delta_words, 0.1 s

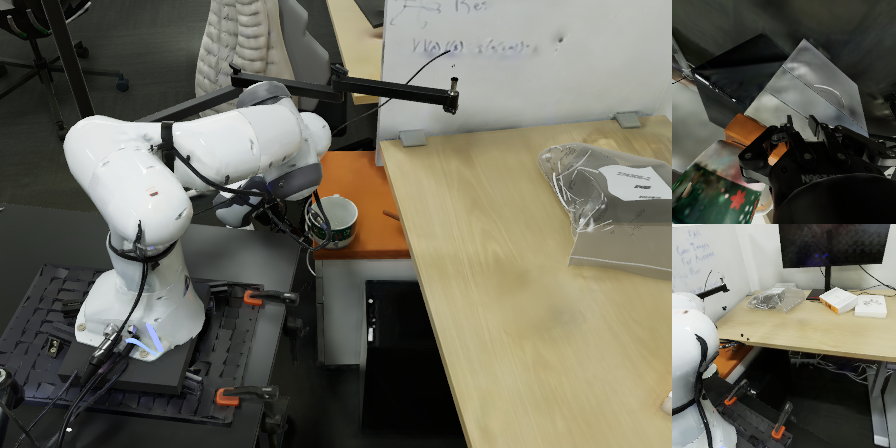R -95 1309 1235, 59 81 -1, -46 35 81, 36. Camera 1001, 0 71 70, 100 0 0

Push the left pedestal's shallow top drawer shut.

R left 33 up 9 near 5 tipleft 3 close 1
